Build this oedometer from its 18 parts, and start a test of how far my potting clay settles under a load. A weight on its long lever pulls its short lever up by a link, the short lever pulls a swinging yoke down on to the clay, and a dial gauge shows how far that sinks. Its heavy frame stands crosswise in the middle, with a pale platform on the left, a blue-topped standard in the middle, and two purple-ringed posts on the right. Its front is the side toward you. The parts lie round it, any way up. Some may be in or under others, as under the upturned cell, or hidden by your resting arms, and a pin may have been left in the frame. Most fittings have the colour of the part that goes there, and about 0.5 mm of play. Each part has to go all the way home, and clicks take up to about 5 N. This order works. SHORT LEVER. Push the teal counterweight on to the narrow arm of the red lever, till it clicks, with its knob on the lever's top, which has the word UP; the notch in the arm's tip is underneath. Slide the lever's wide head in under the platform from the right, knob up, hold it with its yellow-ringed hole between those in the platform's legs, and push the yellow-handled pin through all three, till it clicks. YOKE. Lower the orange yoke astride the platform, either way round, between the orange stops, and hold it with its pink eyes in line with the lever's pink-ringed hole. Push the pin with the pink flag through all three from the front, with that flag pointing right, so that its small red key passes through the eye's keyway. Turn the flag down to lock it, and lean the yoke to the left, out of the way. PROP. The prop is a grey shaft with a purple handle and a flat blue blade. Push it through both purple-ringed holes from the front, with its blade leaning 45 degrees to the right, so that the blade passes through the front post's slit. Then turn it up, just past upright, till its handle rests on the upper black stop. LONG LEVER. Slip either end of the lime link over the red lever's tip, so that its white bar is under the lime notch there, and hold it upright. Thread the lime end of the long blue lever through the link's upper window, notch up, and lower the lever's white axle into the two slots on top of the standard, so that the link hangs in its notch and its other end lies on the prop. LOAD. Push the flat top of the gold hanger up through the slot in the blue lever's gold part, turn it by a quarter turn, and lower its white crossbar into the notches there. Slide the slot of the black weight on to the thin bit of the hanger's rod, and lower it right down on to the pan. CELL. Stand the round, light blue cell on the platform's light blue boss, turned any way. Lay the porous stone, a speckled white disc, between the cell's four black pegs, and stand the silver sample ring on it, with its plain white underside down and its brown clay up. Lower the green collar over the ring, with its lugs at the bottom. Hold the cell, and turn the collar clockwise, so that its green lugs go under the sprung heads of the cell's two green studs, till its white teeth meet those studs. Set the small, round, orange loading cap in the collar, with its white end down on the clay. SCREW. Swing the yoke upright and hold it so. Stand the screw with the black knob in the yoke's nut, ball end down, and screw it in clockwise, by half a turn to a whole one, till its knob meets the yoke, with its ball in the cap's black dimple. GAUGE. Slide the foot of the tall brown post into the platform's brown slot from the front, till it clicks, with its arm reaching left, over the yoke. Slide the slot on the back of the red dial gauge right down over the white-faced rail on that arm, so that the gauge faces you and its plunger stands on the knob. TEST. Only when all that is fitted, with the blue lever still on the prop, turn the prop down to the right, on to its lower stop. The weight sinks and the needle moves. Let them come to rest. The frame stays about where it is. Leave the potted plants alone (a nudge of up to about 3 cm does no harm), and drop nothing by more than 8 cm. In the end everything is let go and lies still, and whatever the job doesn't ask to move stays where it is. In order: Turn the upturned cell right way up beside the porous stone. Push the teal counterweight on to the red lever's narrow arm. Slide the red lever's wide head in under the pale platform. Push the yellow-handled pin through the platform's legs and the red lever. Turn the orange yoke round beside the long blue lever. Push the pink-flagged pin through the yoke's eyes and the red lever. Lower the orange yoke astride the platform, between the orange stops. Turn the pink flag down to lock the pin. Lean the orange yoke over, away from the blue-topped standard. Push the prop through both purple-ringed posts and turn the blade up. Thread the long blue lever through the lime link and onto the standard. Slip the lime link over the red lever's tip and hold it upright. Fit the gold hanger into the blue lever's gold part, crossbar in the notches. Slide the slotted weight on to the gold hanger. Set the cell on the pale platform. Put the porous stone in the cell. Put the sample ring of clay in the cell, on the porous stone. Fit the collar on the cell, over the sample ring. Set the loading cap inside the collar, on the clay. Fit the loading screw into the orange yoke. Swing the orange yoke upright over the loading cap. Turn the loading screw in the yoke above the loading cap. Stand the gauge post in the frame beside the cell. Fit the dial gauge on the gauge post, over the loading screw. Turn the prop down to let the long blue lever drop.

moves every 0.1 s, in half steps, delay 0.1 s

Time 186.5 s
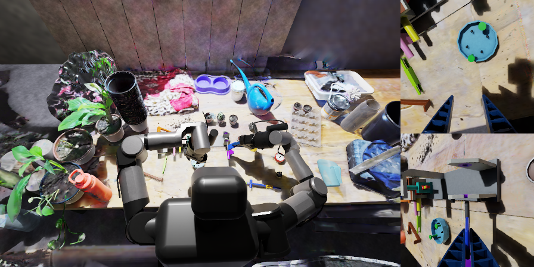C559 R549765389431568523571571502005e615716311 L493755360487599508589515456036e441681340

L493512520507558515500
L494512521507556515500
L494510523507554517500e514486499
L493508526508554519500e514484499
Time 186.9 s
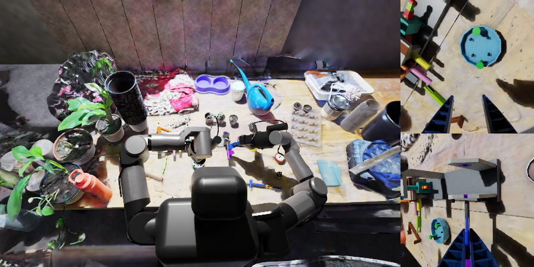C559 R549765389431568523571571502005e615716311 L492758365482596519560526425036e443680340

L494506532510556521500
L494508532510554523500
L496506531509552525500
L496502533509552527500
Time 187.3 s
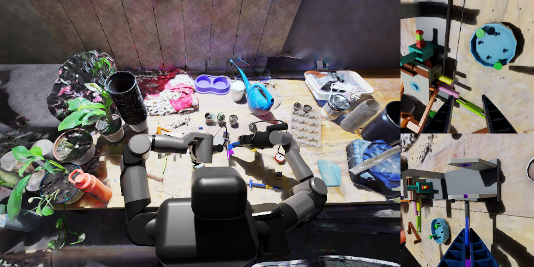C559 R549765389431568523571571502005e615716311 L490759372478591534520539410036e446678340

L498500535511552528500
L498500535511552528500
L500498533510550531500
L500496533510548533500
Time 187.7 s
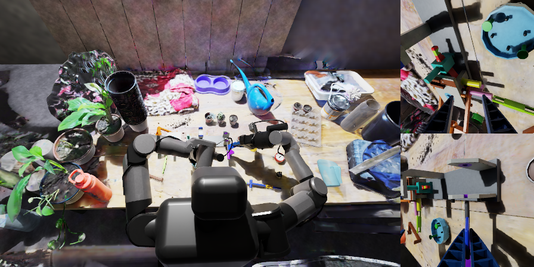C559 R549765389431568523571571502005e615716311 L489759380475583550476545414036e449677340

L506496531512548532500
L505494529512548532500
L511494524510548535500
L515494524511546537500
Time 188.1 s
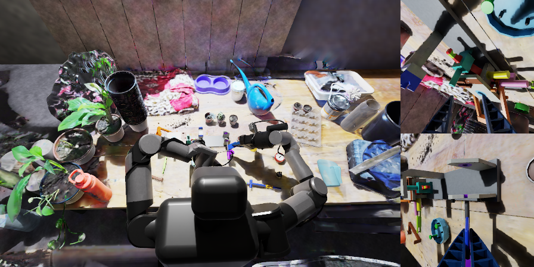C559 R549765389431568523571571502005e615716311 L490757387477572566437541434036e452676340

L520496521511546537500e513516504
L522496518513546536500e505522505
L531504515510544535500
L540506517509544537500
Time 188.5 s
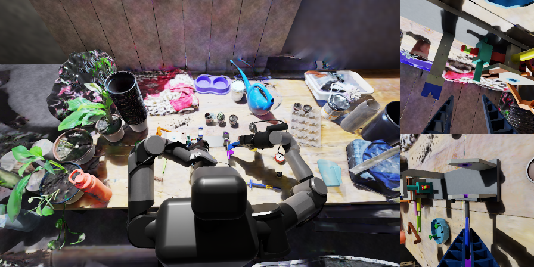C559 R549765389431568523571571502005e615716311 L494755392484559579410524463036e455677340

L548502520511544539500e517522503
L549500521511544539500e509526504
L528508509504524520500
L507506503501506504500
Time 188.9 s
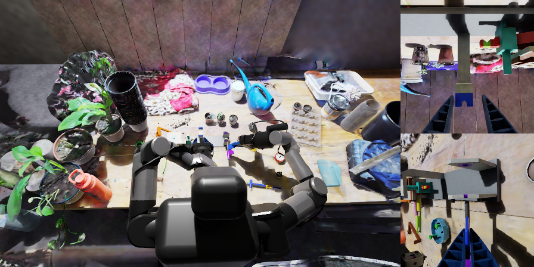C559 R549765389431568523571571502005e615716311 L504755396495550586400500494036e459680340

L500504498
L500504498
L502504498
L502504498
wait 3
R498500500 L499506508
R498498500 L501510516
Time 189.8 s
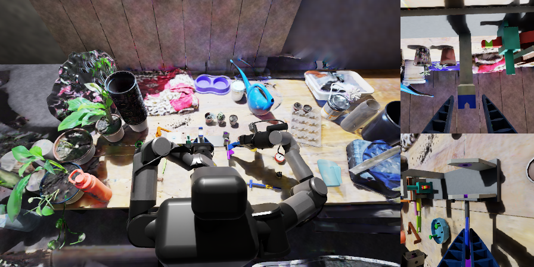C559 R549765389431568523571571502005e615716311 L504756397496550586400499496036e459681341

L499508516
R498498502 L500506512e489518504
L498506513e486520503
L496506513
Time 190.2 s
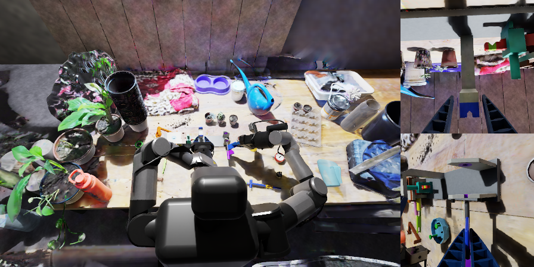C559 R549765389431568523571571503005e615716311 L504758399496550586400499496036e458683341

L498504513
L498504513
L499504508
L499502504500500498464
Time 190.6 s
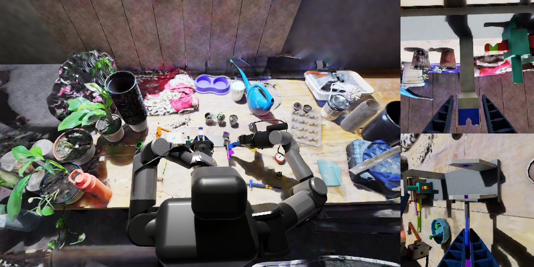C559 R549765390431568524571571502005e615716312 L504759401496550586400500496036e457685341

L500500500500500498464
L498498500500500500477
L498498500500500500477
L498498500500500500477
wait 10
R501500504
R499500508
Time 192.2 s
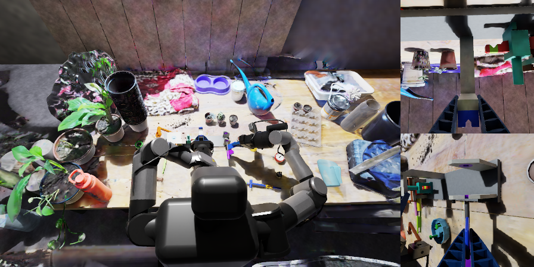C559 R549765390431568523571571502005e615716312 L504759401497550586400500496024e457685341

R500498510
R500498510
R498500511
R498500513
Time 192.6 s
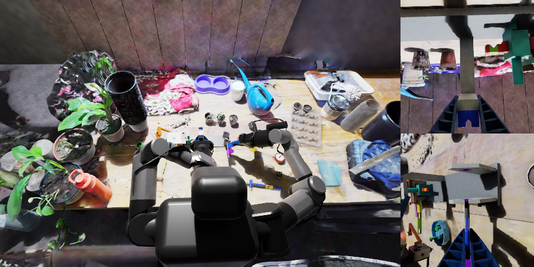C559 R549765392431568523571571502005e614716313 L504759401497550586400500496024e457685341

R500500512
R500498512
R500500512
R501500514
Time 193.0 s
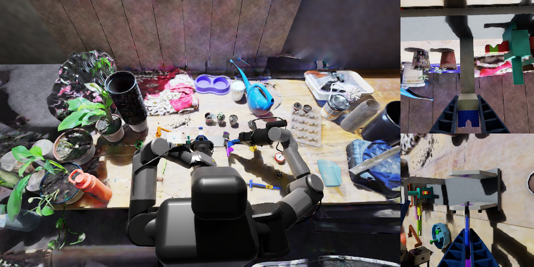C559 R549765394431568523571571502005e612716315 L504759401497550586400500496024e457685341

R499500514
R500498510
R499498506
R499500506
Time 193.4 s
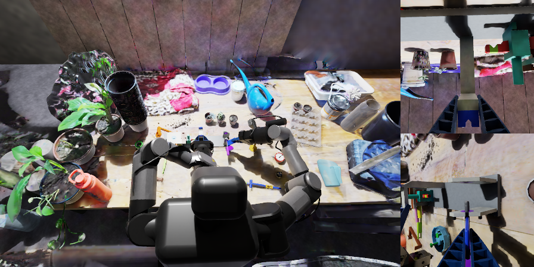C559 R549765396431568523571571502005e611716317 L504759401497550586400500496024e457685341

R499500508
R499500508
R499500508
R500500510
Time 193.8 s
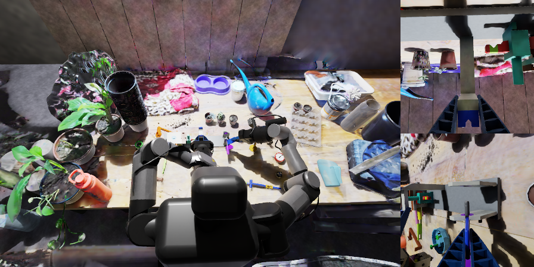C559 R549765398431568523571571502005e610716319 L504759401497550586400500496024e457685341

R500498512
R499498514
R498500513
R500500510
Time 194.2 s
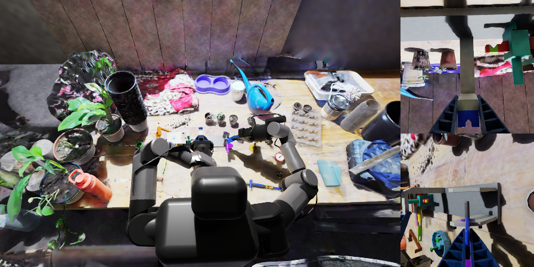C559 R549765400431568523571571502005e608716321 L504759401497550586400500496024e457685341

R500500512
R500498510
R500498510
R500500512
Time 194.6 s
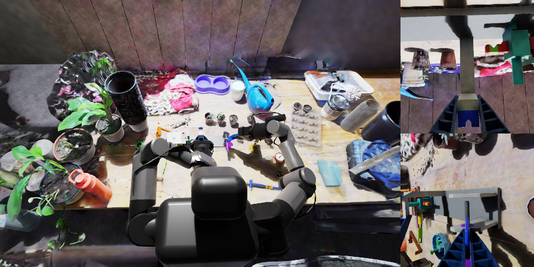C559 R549765402431568523571571502005e606716323 L504759401497550586400500496024e457685341

R498500513
R498500511
R500500510
R500498510
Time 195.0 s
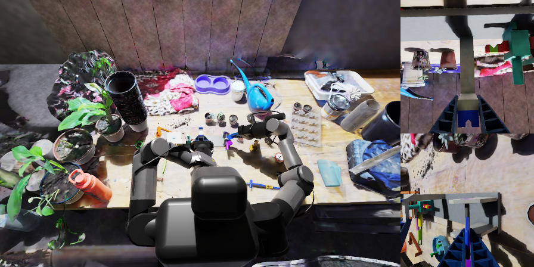C559 R548765404431568523571571502005e604715325 L504759401497550586400500496024e457685341

R500498512
R500500512
R499500508
hold
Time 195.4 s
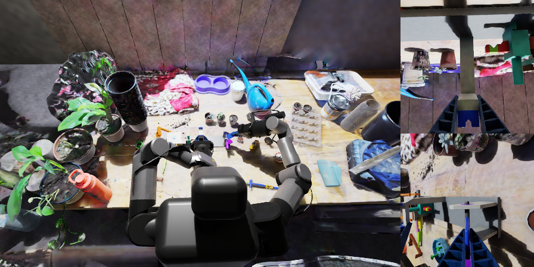C559 R548765406431568523571571502005e602715327 L504759401497550586400500496024e457685341

hold
hold
R498498502501500492495
R496496501501500482495
R496494501502500477495
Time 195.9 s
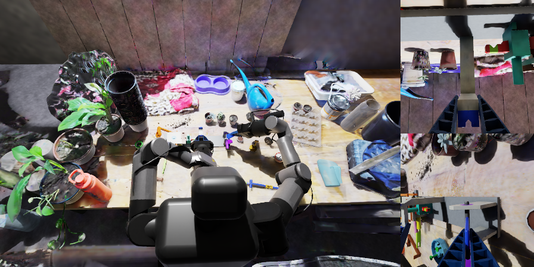C559 R548765406434571523574568502005e602714327 L504759401497550586400500496024e457685341

R496496499502500479495
R498498500502500487496
hold
hold
